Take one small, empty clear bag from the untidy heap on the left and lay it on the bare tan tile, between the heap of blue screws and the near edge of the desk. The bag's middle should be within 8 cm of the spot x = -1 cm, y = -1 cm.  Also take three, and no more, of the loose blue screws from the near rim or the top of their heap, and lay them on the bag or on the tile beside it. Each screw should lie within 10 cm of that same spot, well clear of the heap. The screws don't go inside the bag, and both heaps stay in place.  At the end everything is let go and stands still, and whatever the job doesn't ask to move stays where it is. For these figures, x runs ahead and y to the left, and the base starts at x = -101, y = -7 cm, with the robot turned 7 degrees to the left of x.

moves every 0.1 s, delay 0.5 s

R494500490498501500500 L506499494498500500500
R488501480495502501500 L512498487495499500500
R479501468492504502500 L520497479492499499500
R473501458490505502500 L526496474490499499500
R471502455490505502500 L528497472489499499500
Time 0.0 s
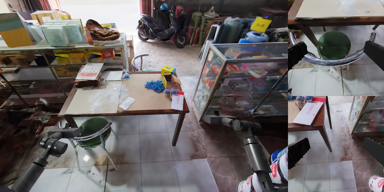C543 R624708413499567574600503499096e628670276 L369719399501566575600499499096e365672261 E500543

R471503455490505503500 L528497472490499499500
R470503455490505503500 L528497472490499499500
R471503456490505502500 L528497472489499499500
R471504456490505502500 L528497472489499499500
R470504455489505502500 L528498472490499499500
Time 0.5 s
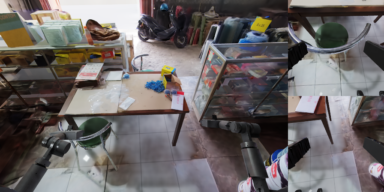C543 R614709395502578562599504491096e619671270 L379718387500578563600499502096e371672260 E500543

R470505455489505503500 L528499472490498499500
R471505456490505503500 L528499472489498499500
R471505455490505502500 L529499472489499499500
R470505455490505502500 L529500472490499499500
R471506455489505502500 L528501472490499499500
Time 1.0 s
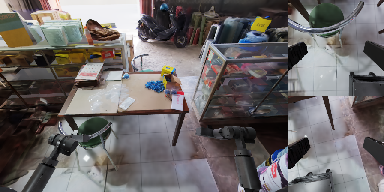C543 R598711371504589545598505480096e605670261 L393717371499589546600499504096e382672260 E500543

R471507455489505503500 L528501472489499499500
R471507455490505503500 L528501472489499499500e512497504
R471508455490505502500 L528501472489499499500e508498504
R471509455489505502500e493496485 L527503472489499499500
R471509455489505502500e498498487 L528503472490499499500
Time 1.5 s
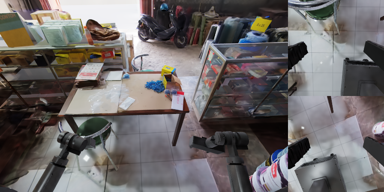C543 R585714349504596528595505470096e593668253 L405717356499596528600499507096e392671260 E500543

R479507466492504501500 L522502477492499499500
R484505474494503502500 L516502484494499499500e499500504
R492502487497501501500e503501497 L508501492497500500500e493502505
R498500497e507503502
hold
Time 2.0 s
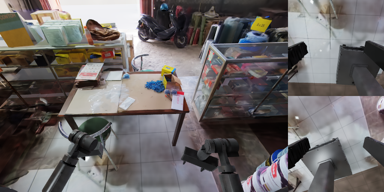C543 R568719322501600505591501459096e585665244 L421719339500600505599500510096e400669262 E500543

hold
B505499500
B510499501
B515499501
B519499501
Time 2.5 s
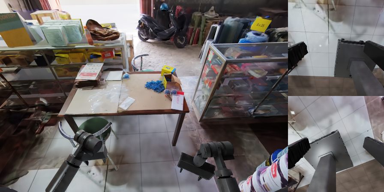C543 R564720316500600500590500457096e584664242 L425719335500600500599500511096e402669262 E500543

B521499501
B522498501
B522498500
B522498501
B522498501
B522497501
B522497501
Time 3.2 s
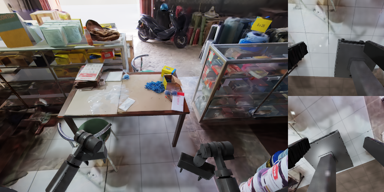C543 R564720316500600500590500457096e584664241 L425719334500600500599500511096e402669262 E500543

B522497501
B522497501
B522497501
B522497501
B522497501
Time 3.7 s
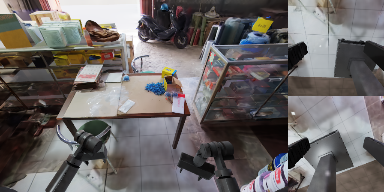C543 R564720316500600500590500457096e584664241 L425719334500600500599500511096e402669262 E500543

B522497501
B522497501
B522497501
B522498501
B522498501
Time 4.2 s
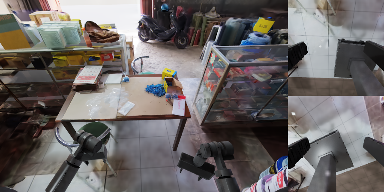C543 R564720316500600500590500457096e584664241 L425719334500600500599500511096e402669262 E500543

B522498502
B523497502
B523497501
B523497501
B522497501
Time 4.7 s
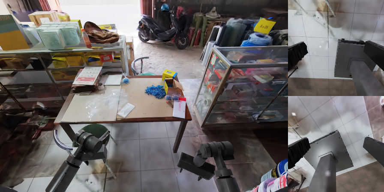C543 R564720316500600500590500457096e584664241 L425719334500600500599500511096e402669262 E500543

B522497501
B522497501
B522497501
B522497501
B522497501
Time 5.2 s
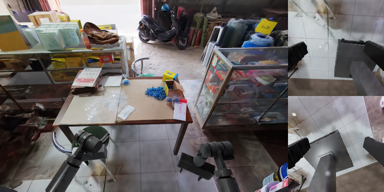C543 R564720316500600500590500457096e584664241 L425719334500600500599500511096e402669262 E500543

B522497502
B522497502
B522497501
B522497501
B522498501
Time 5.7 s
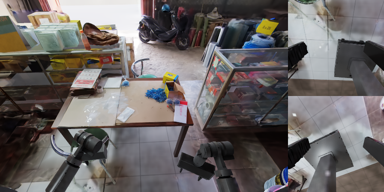C543 R564720316500600500590500457096e584664241 L425719334500600500599500511096e402669262 E500543

B522498501
B522498501
B522497501
B522497501
B523497501
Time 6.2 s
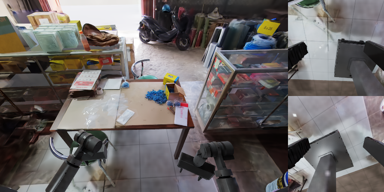C543 R564720316500600500590500457096e584664241 L425719334500600500599500511096e402669262 E500543

B523497501
B523497502
B522497501
B522497501
B522497501
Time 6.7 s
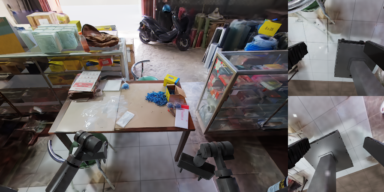C543 R564720316500600500590500457096e584664241 L425719334500600500599500511096e402669262 E500543

B522497501
B522497501
B522497502
B522498502
B522498501
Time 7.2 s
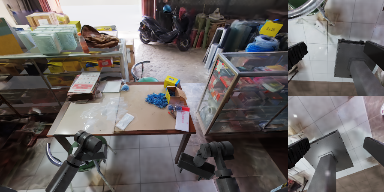C543 R564720316500600500590500457096e584664241 L425719334500600500599500511096e402669262 E500543

B522498501
B522497501
B522497501
B522497501
B522497501
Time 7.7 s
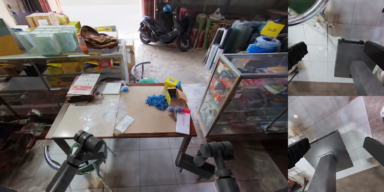C543 R564720316500600500590500457096e584664241 L425719334500600500599500511096e402669262 E500543

B522497502
B522497502
B523497501
B523497501
B523497501
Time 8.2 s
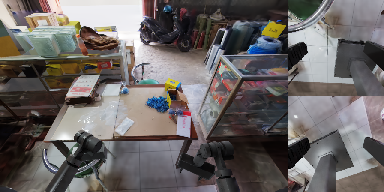C543 R564720316500600500590500457096e584664241 L425719334500600500599500511096e402669262 E500543

B522497501
B522497501
B522497501
B522497501
B522498501
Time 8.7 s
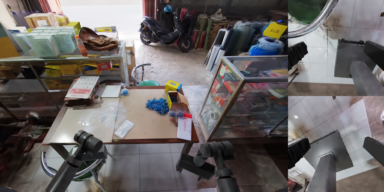C543 R564720316500600500590500457096e584664241 L425719334500600500599500511096e402669262 E500543

B522498501
B522498501
B522497502
B522497502
B522497502
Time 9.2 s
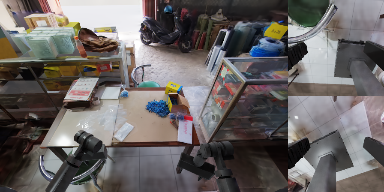C543 R564720316500600500590500457096e584664241 L425719334500600500599500511096e402669262 E500543

B522497501
B522497501
B522497501
B522497501
B522497501
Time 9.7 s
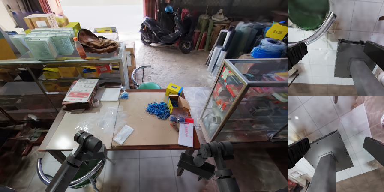C543 R564720316500600500590500457096e584664241 L425719334500600500599500511096e402669262 E500543

B522497501
B523497501
B523498501
B523498501
B522497501
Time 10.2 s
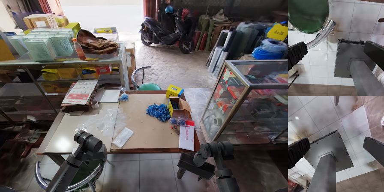C543 R564720316500600500590500457096e584664241 L425719334500600500599500511096e402669262 E500543

B522497501
B522497501
B522497502
B522497502
B522498501
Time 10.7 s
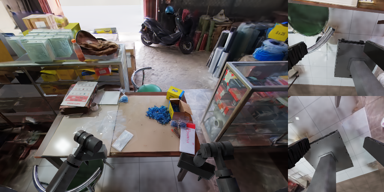C543 R564720316500600500590500457096e584664241 L425719334500600500599500511096e402669262 E500543

B522498501
B522497501
B522497501
B522497501
B522497501
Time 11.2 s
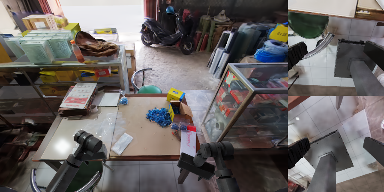C543 R564720316500600500590500457096e584664241 L425719334500600500599500511096e402669262 E500543

B522497501
B522497501
B522497502
B522498502
B522498501
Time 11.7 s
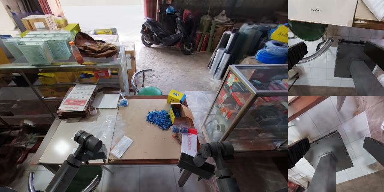C543 R564720316500600500590500457096e584664241 L425719334500600500599500511096e402669262 E500543

B522498501
B522497501
B522497501
B523497501
B523497501
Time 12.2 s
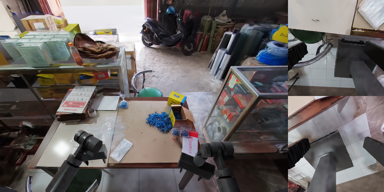C543 R564720316500600500590500457096e584664241 L425719334500600500599500511096e402669262 E500543

B523497501
B522497501
B522497502
B522497502
B522498501
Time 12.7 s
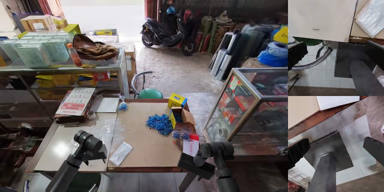C543 R564720316500600500590500457096e584664241 L425719334500600500599500511096e402669262 E500543

B522498501
B522498501
B522497501
B522497501
B522497501
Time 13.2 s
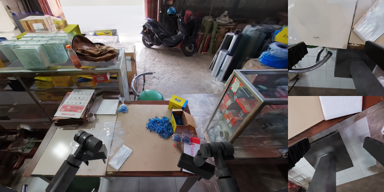C543 R564720316500600500590500457096e584664241 L425719334500600500599500511096e402669262 E500543

B522497501
B522497501
B522497502
B522498502
B522498501
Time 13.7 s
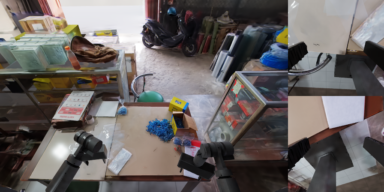C543 R564720316500600500590500457096e584664241 L425719334500600500599500511096e402669262 E500543

B522498501
B522497501
B522497501
B522497501
B522497501
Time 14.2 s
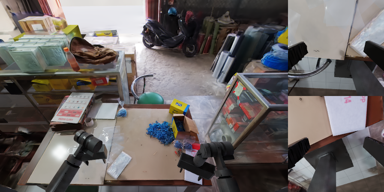C543 R564720316500600500590500457096e584664241 L425719334500600500599500511096e402669262 E500543

B522497501
B522498502
B522498502
B522498502
B523497501
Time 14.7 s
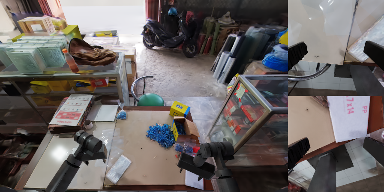C543 R564720316500600500590500457096e584664241 L425719334500600500599500511096e402669262 E500543

B523497501
B523497501
B522497501
B522497501
B522498501
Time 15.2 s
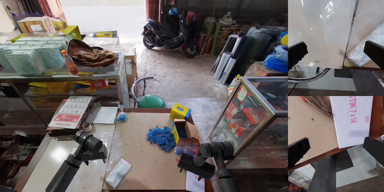C543 R564720316500600500590500457096e584664241 L425719334500600500599500511096e402669262 E500543

B522498501
B522498501
B522498502
B522498502
B522498501
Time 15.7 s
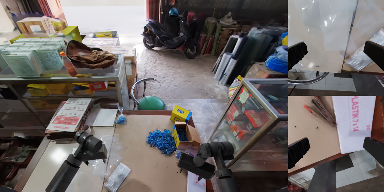C543 R564720316500600500590500457096e584664241 L425719334500600500599500511096e402669262 E500543

B522497501
B522497501
B522498501
B522498501
B517498501
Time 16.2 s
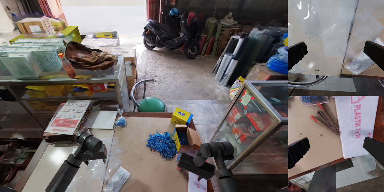C543 R564720316500600500590500457096e584664241 L425719334500600500599500511096e402669262 E500543

B512498501
B508498501
hold
hold
hold
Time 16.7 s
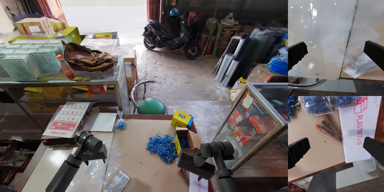C543 R564720316500600500590500457096e584664241 L425719334500600500599500511096e402669261 E500543

hold
hold
L499510492500499500492
L498521484500499500492
L497529480499500500488
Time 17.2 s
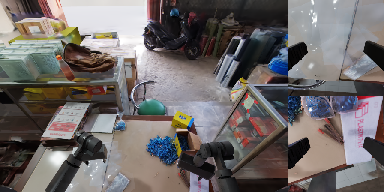C543 R564720316500600500590500457096e584664241 L425719334500600500599500511096e400669260 E500543

L496534481499499500490e477504482
L497530487500499500494e477504489
L497525493
L499516497
L499510499
L499505500499500500478
L499501499499500500478e495501503
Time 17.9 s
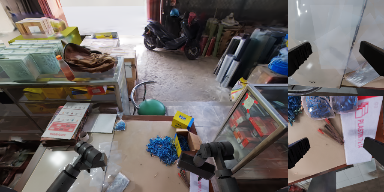C543 R564720316500600500590500457096e584664241 L424734327501600500599499512079e395670254 E500543

L500500500500500500487e495501502
L500500500501500500489
L500500500500500500489
L500500500500499500489
L501492500
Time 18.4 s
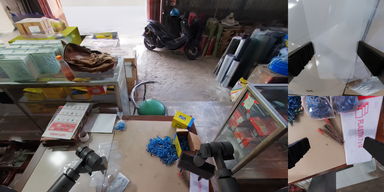C543 R564720316500600500590500457096e584664241 L424739326501600499599500512068e392671253 E500543

L501485499
L508478499
L514472498
L510483499e502500506
L504496501e495501505
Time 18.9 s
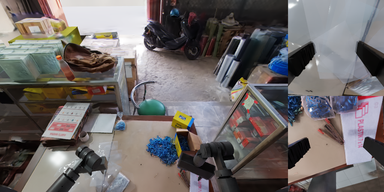C543 R564720316500600500590500457096e584664241 L423737326500600500599500513067e392671253 E500543

hold
hold
hold
L512499498500498500490
L524498495500496500490
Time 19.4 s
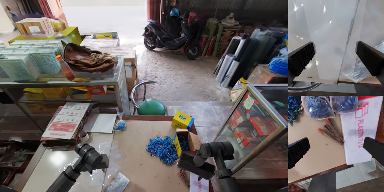C543 R564720316500600500590500457096e584664241 L427729325501600500599499512067e395670254 E500543

L538497492500494499490
L548498490500493500490e522494503
L552498489500493500490e520494506
L551499490500493500490
L551500489500493500490
L552500489500493500490
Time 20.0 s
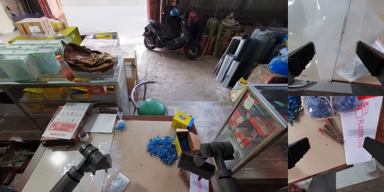C543 R564720316500600500590500457096e584664241 L437728323501600500598499519067e400669254 E500543

L552501489500493500490e519492513
L551502489500493500490e516492517
L548504491500493500490
L551504490500493500490
L550506489500493500490
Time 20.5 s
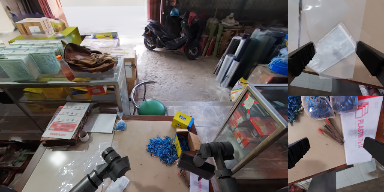C543 R564720316500600500590500457096e584664241 L464728317500600500595500533067e414664255 E500543

L550508489500493500490e515487533
L543512493501493500490
L536514496501494501490
L525514496500496501490
L513514502502497501490
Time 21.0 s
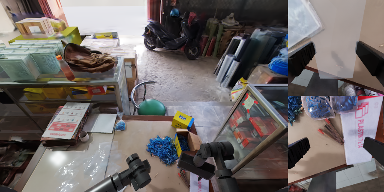C543 R564720316500600500590500457096e584664241 L492731310501600499589500546067e427657263 E500543

L506510501501498500515
L501505502500500500515
L500503500500500500506
hold
Le498500505
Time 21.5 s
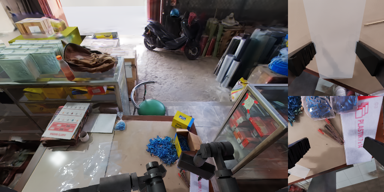C543 R564720316500600500590500457096e584664241 L509739306500600500583500555066e434650277 E500543

Le498500505
hold
hold
R493503504500500500460 L499491501
R487505508500500500460 L497482502
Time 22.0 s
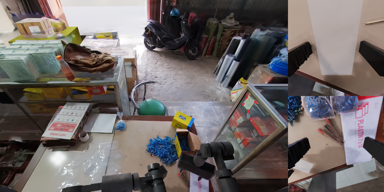C543 R564720316500600500590500457096e584664241 L509740306500600500583500555080e435649279 E500543

R478507514500501500460 L487473504
R471510518500501500462e497502525 L477467505e470516516
R469511519500500501479e499502528 L466472506e462518518
R473513521500500500493 L458477508
R472514519 L454483507
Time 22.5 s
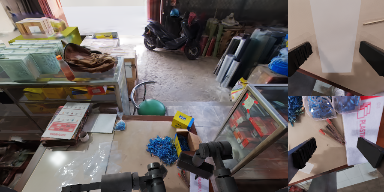C543 R561721318500600500590500457060e583664244 L508736307500600500583500555080e431650281 E500543

R471514518 L453487507
R472517518e496498526 L452490507
R473520517e499498528 L452492507
R484517513 L462495505
R491512507 L472497503
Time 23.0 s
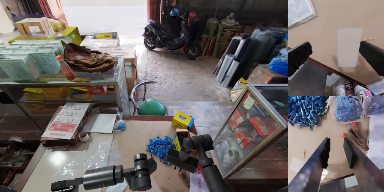C543 R546728328500600500590500456023e579663256 L490721311500600500583500556080e415658286 E500543

R496506503 L486499501
L496500499
L500500498
L500500498
L500500498
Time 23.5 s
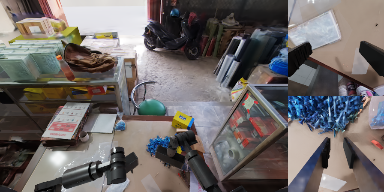C543 R535737335500600500590500456023e577661266 L468717315500600500583499556080e398664287 E500543

L501501498
hold
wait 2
R501503501500503500487
R502505502500505500487
R501505501500502500495
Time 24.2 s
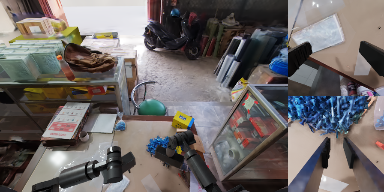C543 R535738335500600500590500456023e576661267 L467717315500600500583500555080e396665287 E500543

R500504500
R501503500e509504504
R501503500e510504505
R502503501
R500502500
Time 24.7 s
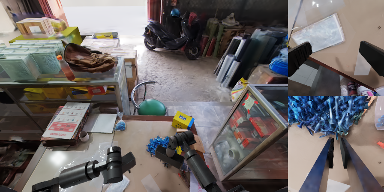C543 R535739336500600500588500452011e577661267 L467717315500600500583500555080e396665287 E500543

hold
R500501500
Re506503504
R500501500e507503504
R501502501
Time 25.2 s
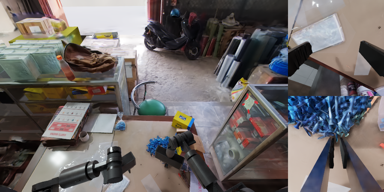C543 R535741336500600500588500452011e579662269 L467717315500600500583500555080e396665287 E500543

hold
hold
R501501500
hold
R500501500
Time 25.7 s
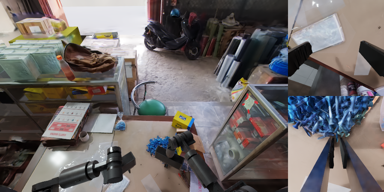C543 R535741336500600500588500452011e581663270 L467717315500600500583500555080e396665287 E500543

Re506502504
R500501500e507503504
R501502501
hold
R500500500
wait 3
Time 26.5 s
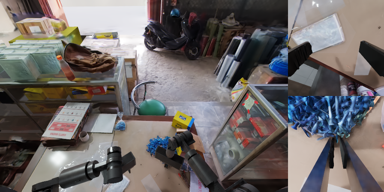C543 R535742336500600500588500452010e582663271 L467717315500600500583500555080e396665287 E500543

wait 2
R500500500500500500490
R500500500500500500490
R498500499
R500498498
hold
R498495496
